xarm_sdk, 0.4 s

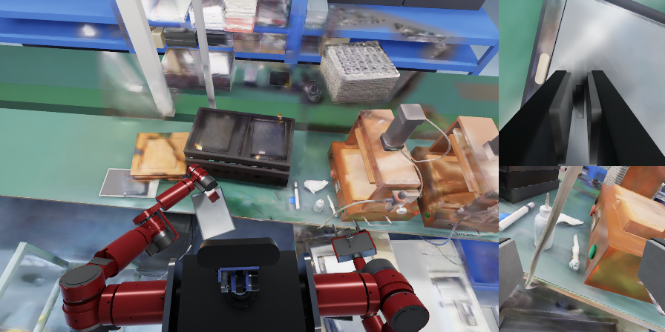R 299 -439 133, 95 0 -33, 11 -95 30, 78. L 532 147 17, 10 -14 -99, -81 -59 0, 9. Camera -104 -15 1253, 54 -3 -84, -4 -100 0
right.set_servo_cartesian([298.7, -439.0, 133.1, 137.2, -63.7, 46.1])
right.set_gripper_position(850)
left.set_servo_cartesian([532.0, 147.4, 17.5, 179.9, -9.7, -53.7])
left.set_gripper_position(101)

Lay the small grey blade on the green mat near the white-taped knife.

right.set_gripper_position(837)
left.set_servo_cartesian([531.1, 147.2, 17.5, 179.8, -9.8, -53.7])
left.set_gripper_position(75)
